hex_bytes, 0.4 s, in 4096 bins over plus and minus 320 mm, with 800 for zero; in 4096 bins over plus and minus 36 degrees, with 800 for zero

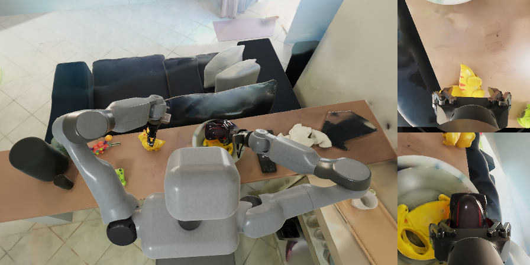R 110 1099 580, -52 69 51, -5 -61 79, 89. L -229 1077 524, -14 99 -2, -15 -4 -99, 89. Camera 1190, 0 89 46, 100 0 0

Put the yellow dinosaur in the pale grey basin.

81A83272C806802804000800800800800800800002
